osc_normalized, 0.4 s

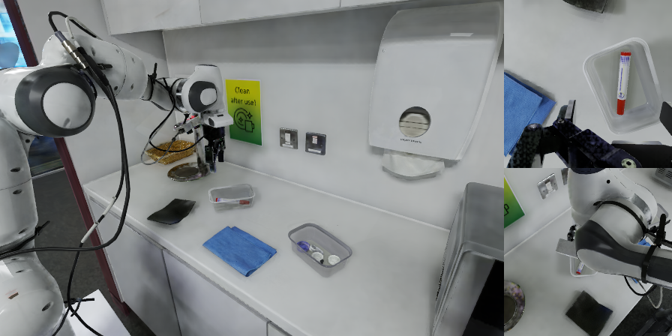R 597 152 177, 0 -1 -100, 85 53 0, 86. Camera 58 -550 574, 65 64 -42, 69 -73 -4

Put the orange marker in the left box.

done
